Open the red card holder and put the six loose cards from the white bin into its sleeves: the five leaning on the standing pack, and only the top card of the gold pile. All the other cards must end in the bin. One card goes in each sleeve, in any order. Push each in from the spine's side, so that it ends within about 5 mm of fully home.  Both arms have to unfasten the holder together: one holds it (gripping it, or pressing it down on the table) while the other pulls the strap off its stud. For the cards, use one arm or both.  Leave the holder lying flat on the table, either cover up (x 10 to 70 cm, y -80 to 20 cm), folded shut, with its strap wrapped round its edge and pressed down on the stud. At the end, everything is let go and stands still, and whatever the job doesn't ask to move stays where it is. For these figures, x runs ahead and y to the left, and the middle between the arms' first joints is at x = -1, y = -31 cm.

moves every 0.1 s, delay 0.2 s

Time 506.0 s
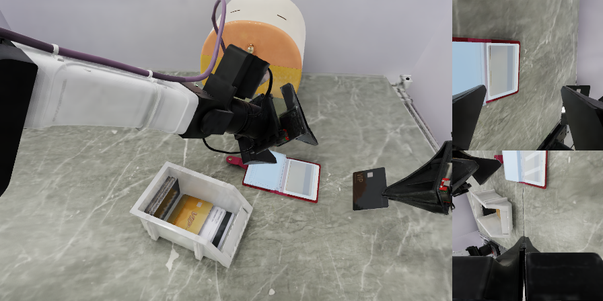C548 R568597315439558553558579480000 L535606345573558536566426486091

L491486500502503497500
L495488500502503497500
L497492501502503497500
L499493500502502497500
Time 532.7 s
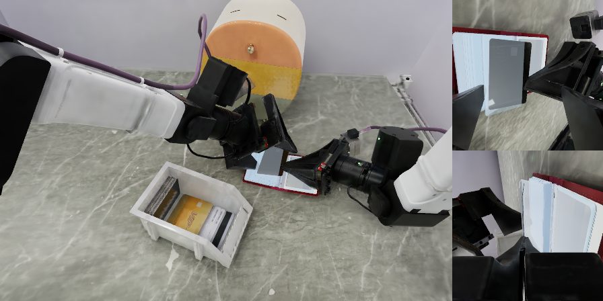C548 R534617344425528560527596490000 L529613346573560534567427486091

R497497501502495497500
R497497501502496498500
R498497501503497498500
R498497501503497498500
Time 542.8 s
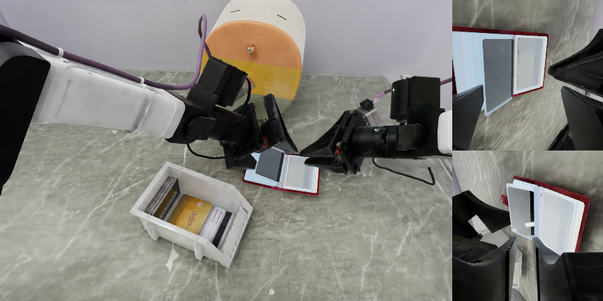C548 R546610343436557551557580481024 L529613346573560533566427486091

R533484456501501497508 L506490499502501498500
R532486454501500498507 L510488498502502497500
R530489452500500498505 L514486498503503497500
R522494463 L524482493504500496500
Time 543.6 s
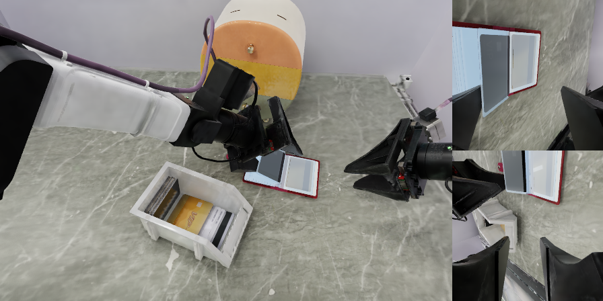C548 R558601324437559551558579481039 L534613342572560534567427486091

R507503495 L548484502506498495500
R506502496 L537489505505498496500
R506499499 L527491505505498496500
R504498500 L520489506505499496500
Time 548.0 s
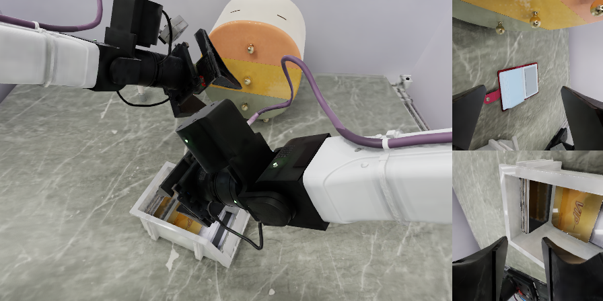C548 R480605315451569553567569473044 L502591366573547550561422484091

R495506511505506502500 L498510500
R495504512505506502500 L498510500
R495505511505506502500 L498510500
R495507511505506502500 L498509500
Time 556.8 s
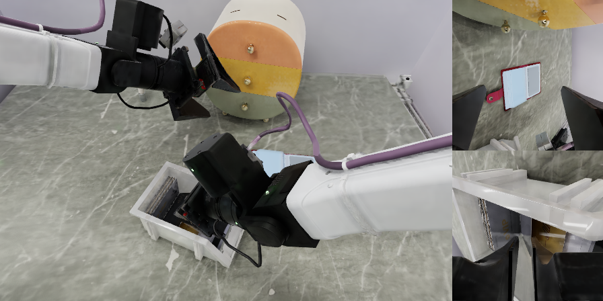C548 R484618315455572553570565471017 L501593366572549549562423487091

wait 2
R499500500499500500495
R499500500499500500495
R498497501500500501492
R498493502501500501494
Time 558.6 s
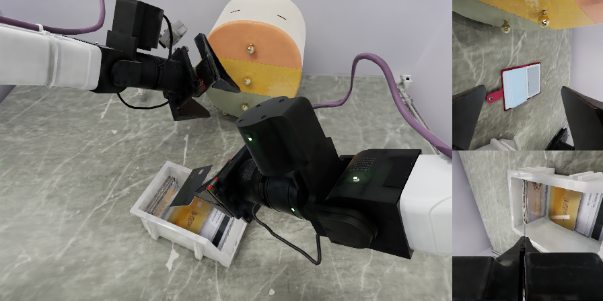C548 R496593312447559560558578475000 L501593366572549549562423487091

R543503482498498499500 L508505488499503501500
R544506485498498499500 L517511477498505502500
R544509487498497498500 L524516468497507503500
R530511489497496497500 L522510473498507502500
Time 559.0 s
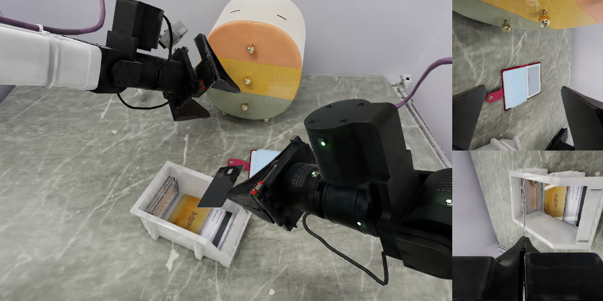C548 R509589308445556562554580476000 L501595365572551548563423488091

R528514494496494497500 L525505475499507501500
R530517500496493497500 L524503477499506501500
R537519503496492497500 L528507472498507502500
R539518506497491497500 L535505476498505501500
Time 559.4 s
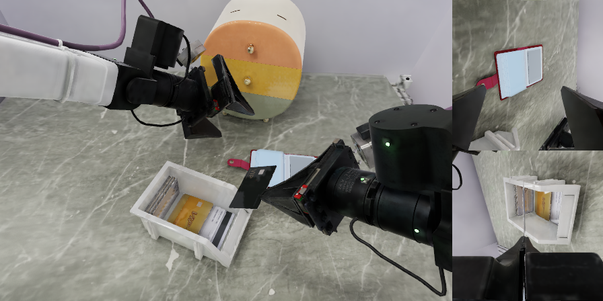C548 R520590308445556563554580476000 L509599356574554541563424485091

R534514505498488499500 L539502481499503501500
R531514506498486499500 L540501490
R530515507497486500500 L535503498
R529514507497486500500 L531505502
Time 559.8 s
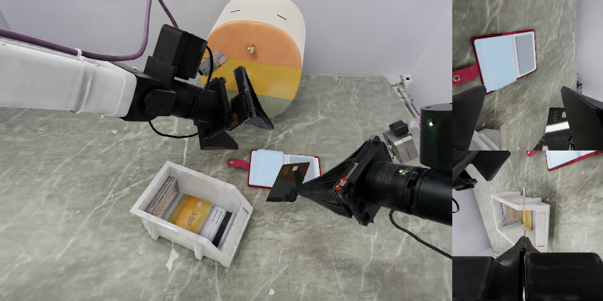C548 R536594314448557563556579475000 L519600347576555535563425482091

R528506510500486501500 L527509501
R529500515503486502500 L520507503
R530498518505486502500 L515503505
R531500518504487502500 L511497507502498498500
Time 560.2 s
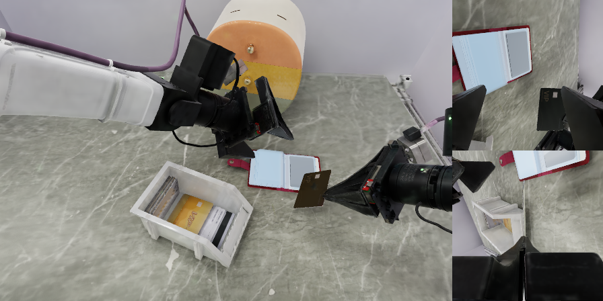C548 R548601318446562557558577472000 L527605344574557534565426483091

R516504524504488503500 L510494509503498497500
R502505532504489505500 L510496508502499497500
R491506535504491506500 L510498507502499497500
R483507536504493506500 L510499507502499498500
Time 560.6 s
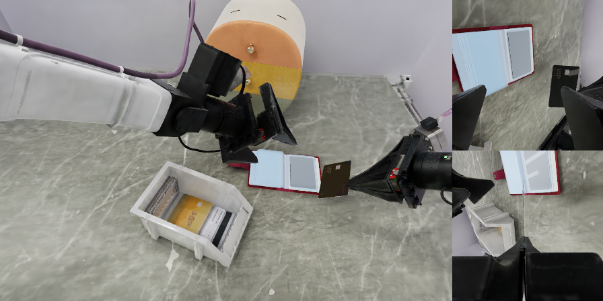C548 R558604324442561554559577476000 L527606345574557535565426484091

R480506534506495505500 L510499506502499498500
R479504531505497505500 L510498506502500498500
R483500525504499505500 L510497505502500497500
R486500522503500504500 L509495505502500497500
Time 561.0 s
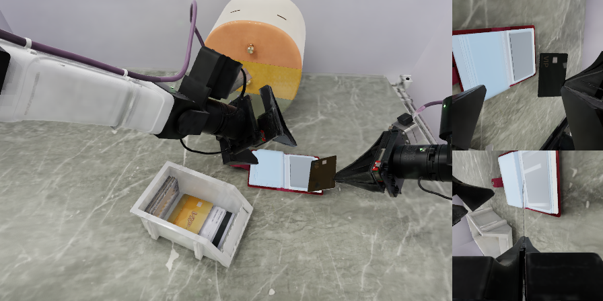C548 R554609332438559551559579481000 L528607345574558535565426485091

R488500520502500504500 L509494505503500497500
R488503518501500503500 L509494505502500497500
R489504516 L508494504502500498500
R490503515 L507495504
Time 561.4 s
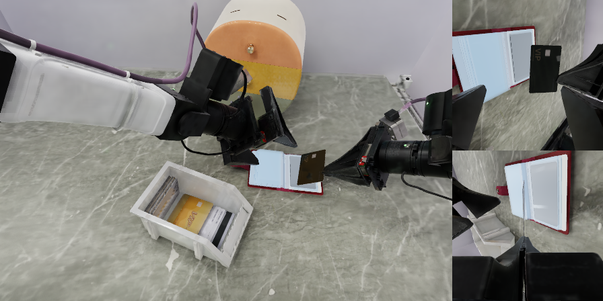C548 R551611336436557552557580483000 L528608345574557536565426484091

R491502515 L506495503
R492503514 L503497502
R492504514 L501499502
R493502513
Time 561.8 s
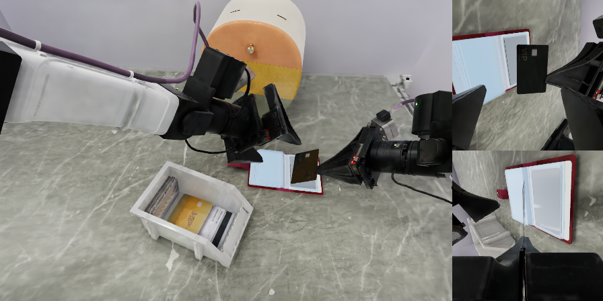C548 R549613338436556552556581483000 L530606346575555536564425483091

R495501511
R496499510
R497498509
R497498509
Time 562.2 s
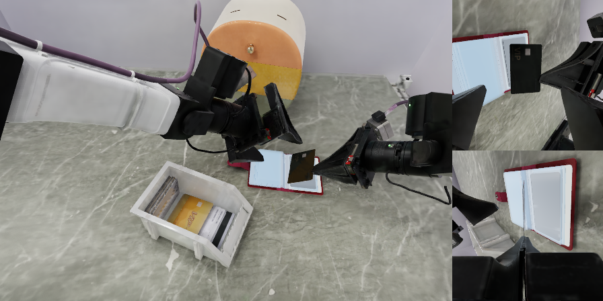C548 R548614339436556552556581483000 L530606346575555536564425483091

R496499508
R497499507
R498500503
hold
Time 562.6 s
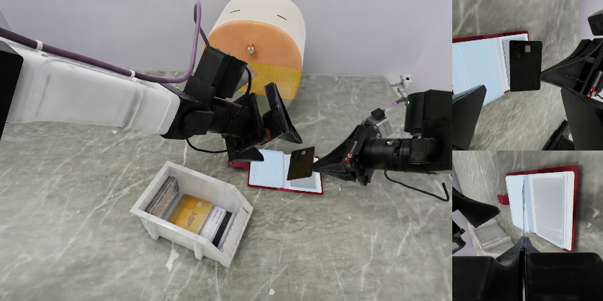C548 R548613341435555553556581483000 L530606346575555536564425483091

hold
hold
R499500501499498501500 L500504500
R498500502498497501500 L501506501
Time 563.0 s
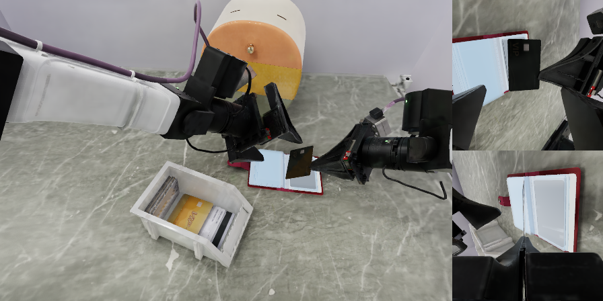C548 R548613341435555553556581483000 L530606346575555536564425483091

R497501502497495501500 L502509501
R496501498496494502500 L504510502499500501500
R495502494495493502500 L503509501
R493503492495491502500 L503507501499500500500
R492502492495491503500 L502508499
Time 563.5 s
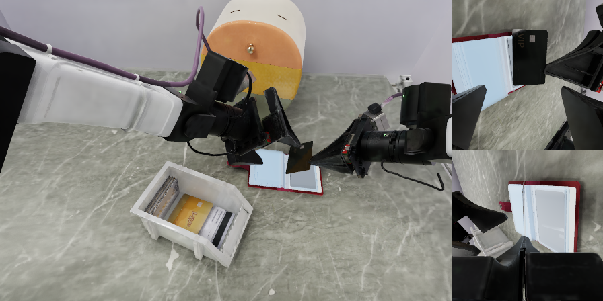C548 R548613345435556551556581482000 L531610347574557536565425484091

R492501492495490503500 L501509499499500501500
R493501490496492503500 L501509499
R494500489497493503500 L501509499499500501500
R495500488497495503500 L502505499
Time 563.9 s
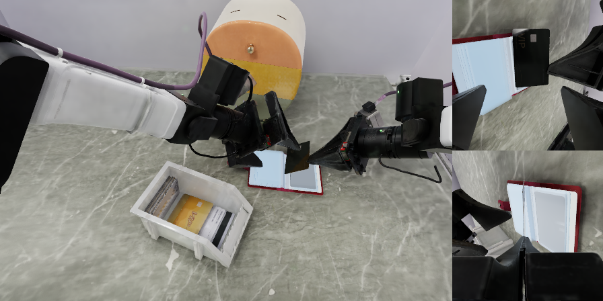C548 R547614346432558546556581482000 L531612347573558535566426485091

R495499489498495503500 L502503499
R495499490498495503500 L501503498
R496499492499496502500 L501503498
R497499495 L501504498
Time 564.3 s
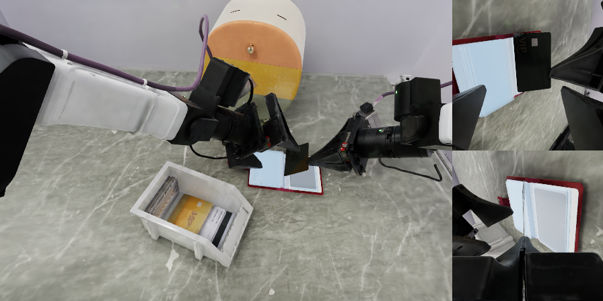C548 R547614344431558543556581482000 L531613347573558535566426486091

R498499498 L501504498
L501503498
L500503498
L499503498
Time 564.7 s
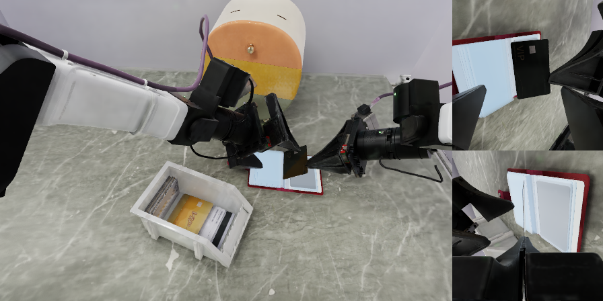C548 R546614343429557541555582482000 L531613347573558535566426485091

L499503498
L499503498
L499503498
L499503499
R501501501501500500500 L499503499
R501501501502499500500 L499503499
R500502500503498500500 L499503499
R500502501504498499500 L499503499
R500503500505497499500 L499503499
R500503500505497500500 L499503499
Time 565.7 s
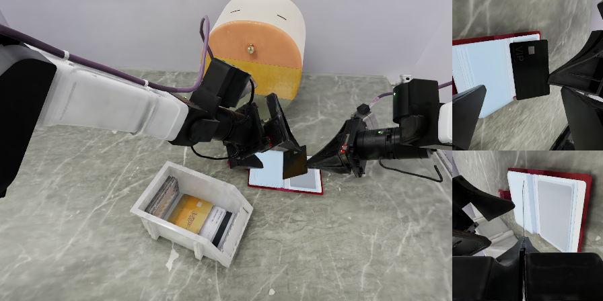C548 R546614343429557541556582484000 L531613347573558535566426485091

R500504499505496500500 L499503499
R499505498505496500500 L499503499
R500505497503497500500 L499503499
R500504498 L499503499
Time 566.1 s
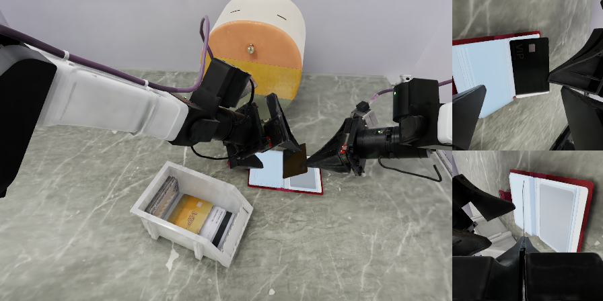C548 R546614343428555541557582489000 L531613347573558535566426485091

R500503497 L499503499
R500503497 L499502499
R500503497 L499502499
R500503497 L499502499
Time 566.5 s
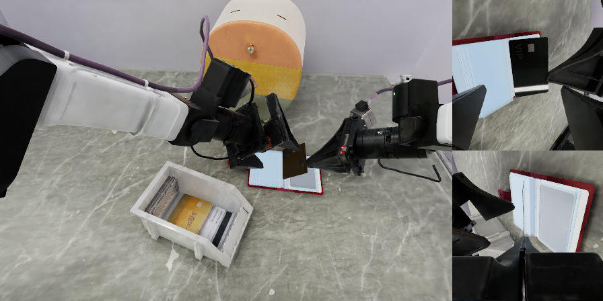C548 R546614344427555541557582491000 L531613347573558535566426485091

R500503497 L499502499
R500504497 L499502499
R501503497 L499502498
R501503497 L499502499
